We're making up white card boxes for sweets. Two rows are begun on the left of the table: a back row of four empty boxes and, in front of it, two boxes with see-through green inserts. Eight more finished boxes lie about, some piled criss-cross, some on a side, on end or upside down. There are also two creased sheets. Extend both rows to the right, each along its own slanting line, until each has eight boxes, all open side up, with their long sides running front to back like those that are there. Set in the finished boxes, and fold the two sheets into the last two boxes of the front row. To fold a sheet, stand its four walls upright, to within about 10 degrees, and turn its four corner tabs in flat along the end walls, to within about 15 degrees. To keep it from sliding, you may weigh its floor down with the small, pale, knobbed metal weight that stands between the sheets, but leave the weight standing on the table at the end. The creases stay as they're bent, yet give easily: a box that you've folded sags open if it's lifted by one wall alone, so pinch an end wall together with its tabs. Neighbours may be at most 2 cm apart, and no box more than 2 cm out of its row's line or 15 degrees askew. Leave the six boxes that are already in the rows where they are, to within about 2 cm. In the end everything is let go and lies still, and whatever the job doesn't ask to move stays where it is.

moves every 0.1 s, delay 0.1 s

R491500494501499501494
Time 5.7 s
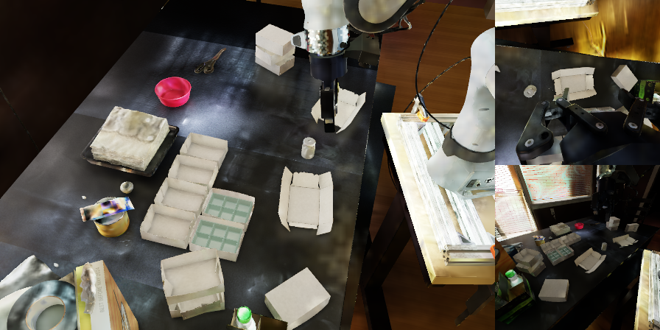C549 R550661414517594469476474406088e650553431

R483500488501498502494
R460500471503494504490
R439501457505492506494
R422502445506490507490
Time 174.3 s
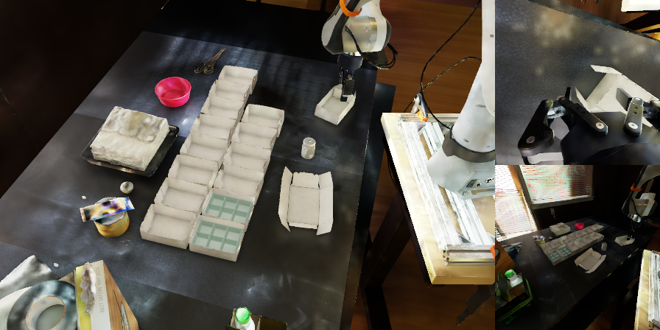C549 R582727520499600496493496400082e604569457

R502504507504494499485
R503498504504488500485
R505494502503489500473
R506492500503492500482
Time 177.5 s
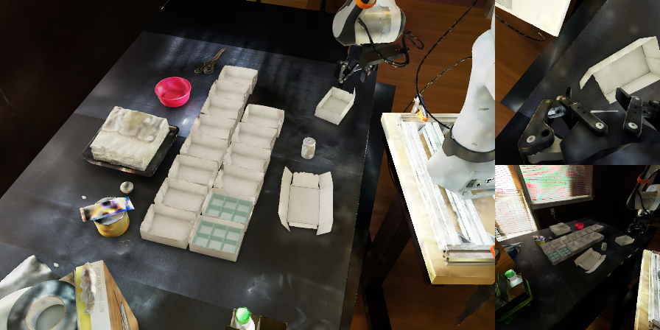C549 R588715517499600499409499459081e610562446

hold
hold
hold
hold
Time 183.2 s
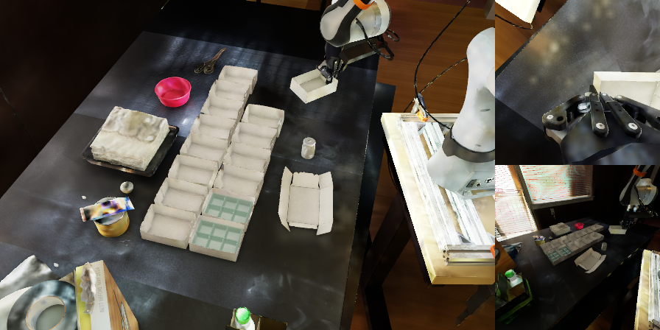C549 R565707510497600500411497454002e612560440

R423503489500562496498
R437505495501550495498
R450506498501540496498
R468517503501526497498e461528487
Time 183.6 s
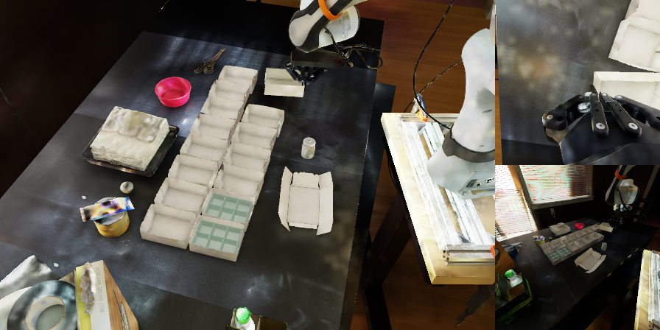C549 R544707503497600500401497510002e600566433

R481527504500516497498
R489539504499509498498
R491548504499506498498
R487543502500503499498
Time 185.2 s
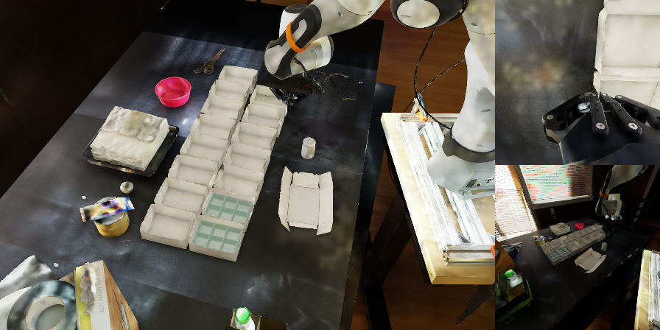C549 R534725501500600500404500528002e583580431

hold
hold
hold
R500498499
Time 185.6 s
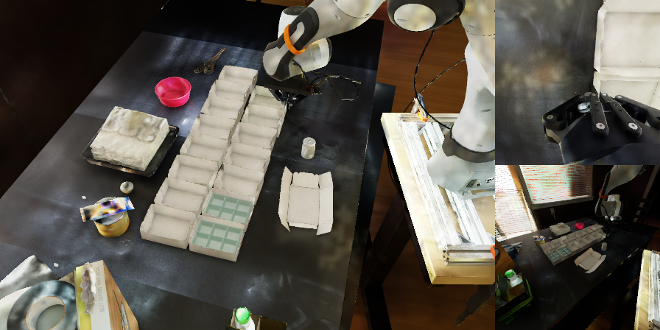C549 R534726502500600501404500528002e582581431

R501498499
R501498498
R501498498
R501498498
R501498498
R501498498
R501498498500500500528
R501498498500500500528
R501496498500500500525
R501493498500500500516
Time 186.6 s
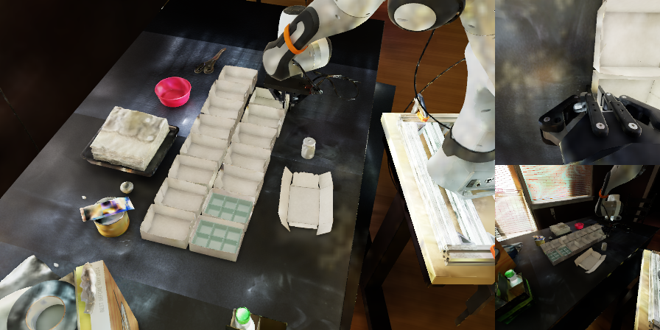C549 R533726502500600501404500527019e582581431

R502475498500500500508
R503457498
R505447482499490499507
R506444464499481499507
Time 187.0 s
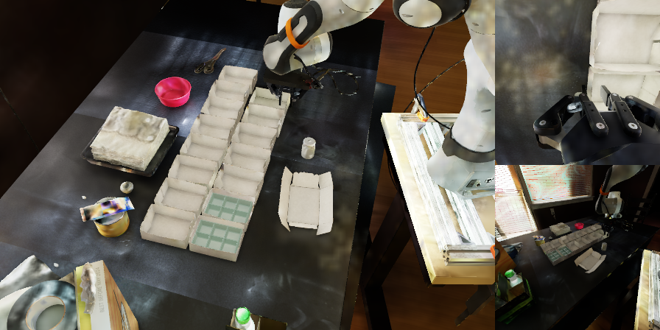C549 R532719503499600502403499525032e585578429

R509460433499464499511
R511477410498450499507
R513491397499439499511
R513497396500434500506
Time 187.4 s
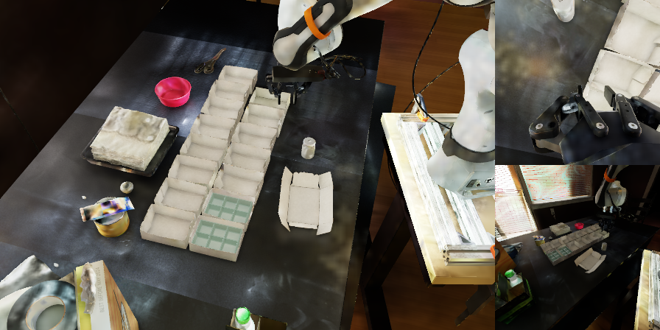C549 R532708485500600500401500489046e598567425

R512498397501432501511
R510498399500431502506
R509497403500432502511
R508497407500434503506
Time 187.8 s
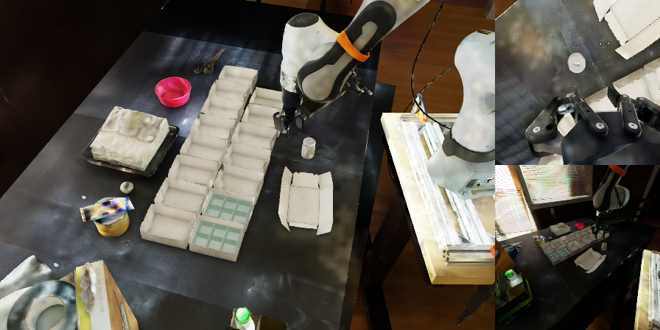C549 R534708453502600499432501427057e609560423

R506497428500447503505
R505498448500460502500
R503499475501476502500
R501500493502488502500
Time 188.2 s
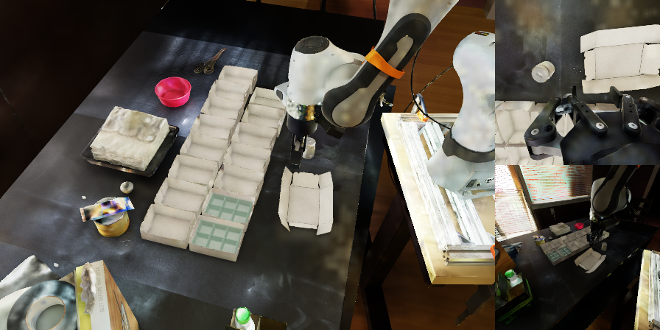C549 R536707429501600498478499402063e615558422

R501501502502495502500
R501501504502497501500
R501501504
R501501504
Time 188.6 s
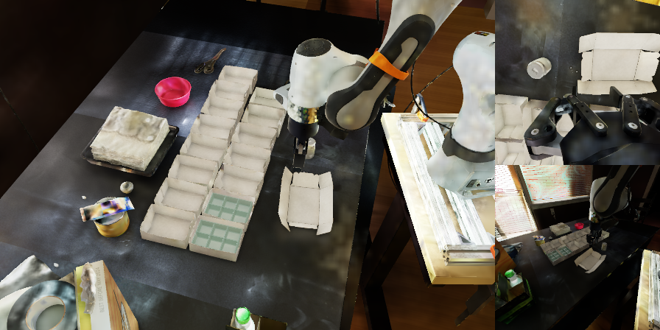C549 R536707428501600499485499401063e616558422

R500501503
R501501503
hold
hold
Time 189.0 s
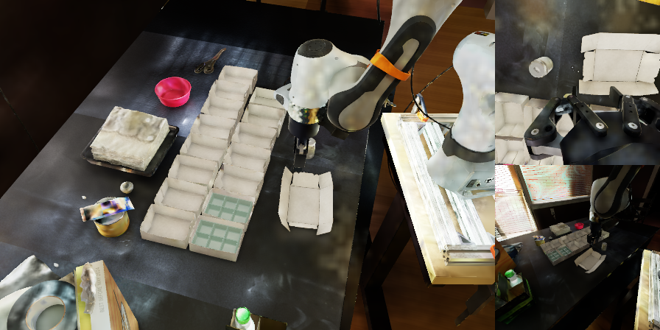C549 R536707429500600500487500401063e616558422

hold
hold
hold
hold
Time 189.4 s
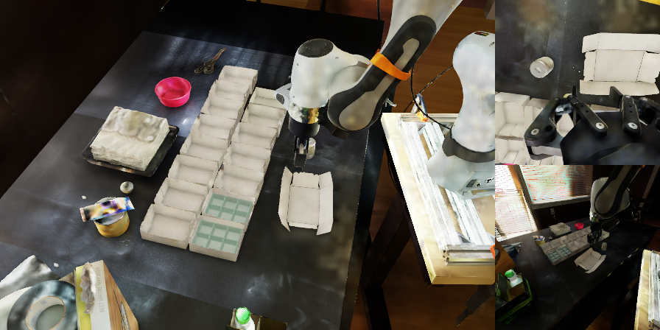C549 R536707429500600500487500401063e616558422

hold
hold
hold
hold
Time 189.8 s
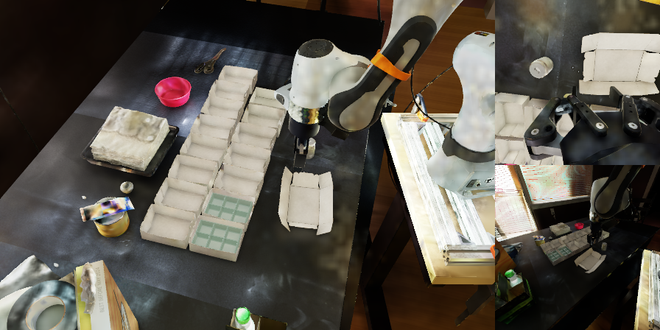C549 R536707429500600500486500401063e616558422

R507507499
R514515498
R520524497
R523531496
R516543497
R508553501
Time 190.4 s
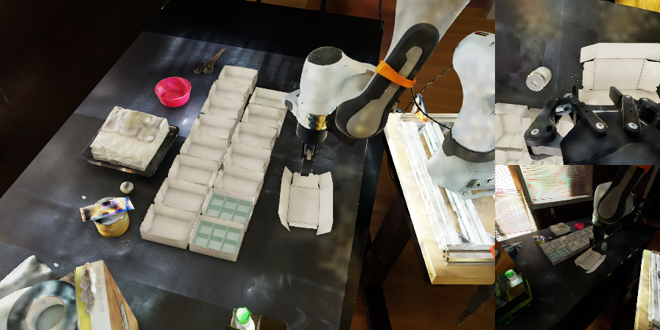C549 R542712427500600499485499401063e614559420

R502551505
R499546507
R495532505501499499494
R493519502500499499494
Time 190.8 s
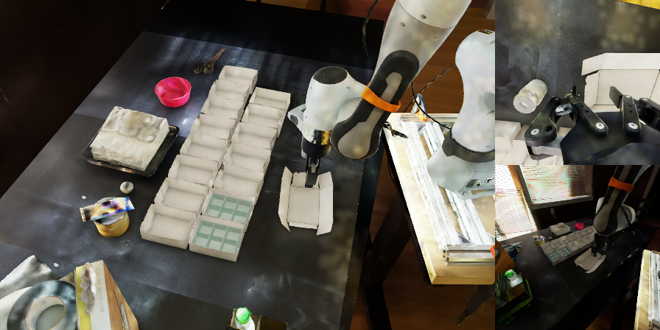C549 R545724427499600500485500401062e606563415

R492510501499499500478
R493504499499499500482
R494501496499499500469
R495499493499499499479
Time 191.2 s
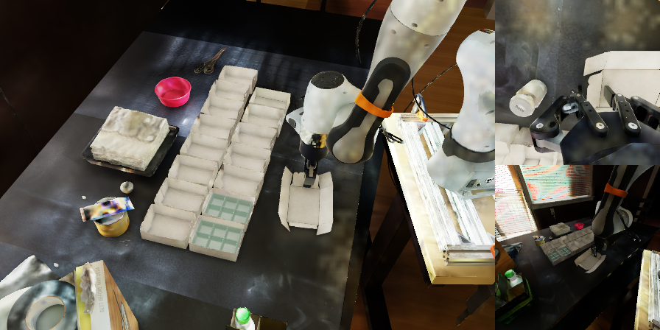C549 R544726428499600501485501401039e603565414

R496496490499499499471
R496494487499499499481
R498492486499499499478
R500491488498500498483
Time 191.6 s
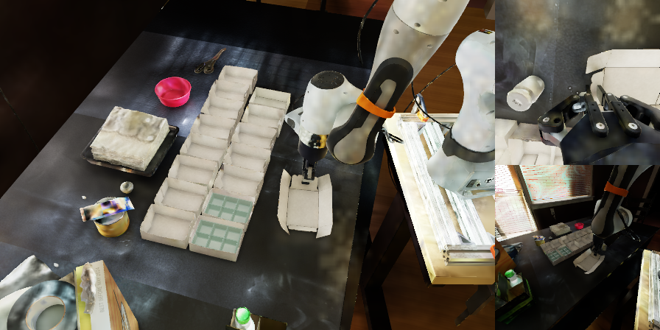C549 R542724426498600501486501401015e604565414

R504495492499500497489
R506499498499500496495
R508506501500500496500
R507509499499500496500
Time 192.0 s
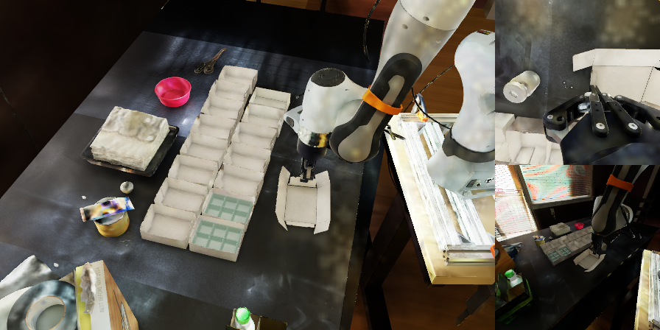C549 R541721424497600501486500401002e606563414

R506511498499500497500
R505513498499500497499
R504508498499500497535
R504503498499500497535
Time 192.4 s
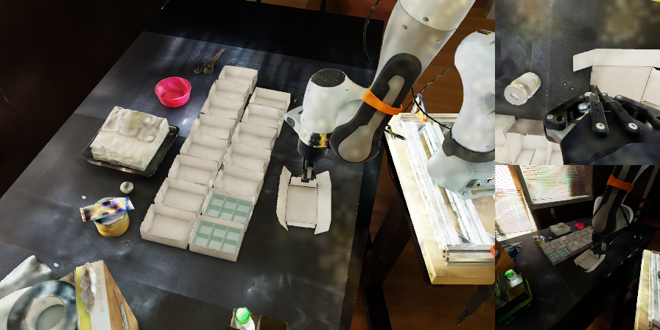C549 R542722424497600501486500401003e607563414

R504486498499500497533
R504469498499500497523
R503470488498500497525
R504477477497500498516
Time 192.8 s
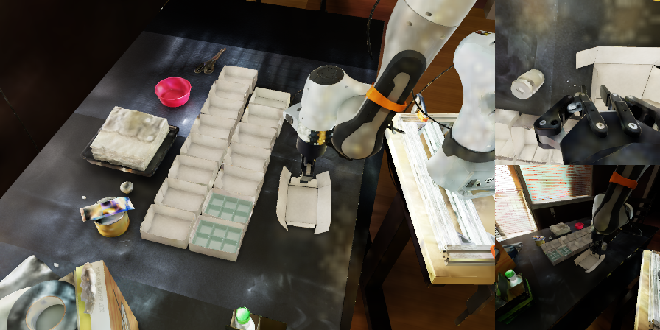C549 R541718425498600503486502401035e609562414

R503489453497500498520
R501499435498500497512
R497505421499500497523
R493508414500500496514
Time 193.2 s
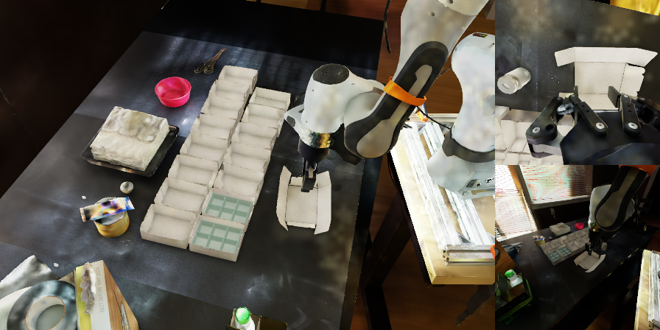C549 R540713412497600500486499401059e615559414

R491509431501501496513
R491511450501501496505
R493523474501502496500
R495535490501502496500
